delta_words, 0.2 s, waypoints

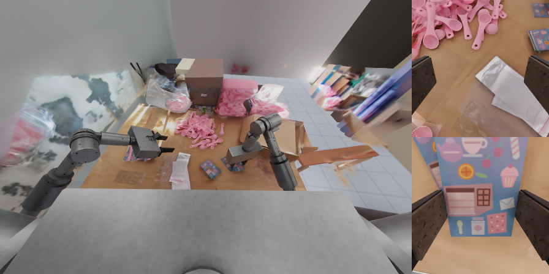R 181 591 266, 0 100 0, 96 0 26, 60. L -188 489 327, 59 71 39, 55 -1 -83, 78. Base. Head 0 52. Camera 637, 1 79 61, 100 -1 0

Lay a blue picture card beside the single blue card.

R right 29 down 26 near 2 cw 6 close 2 L right 0 tipaway 0 B500500500 E500499
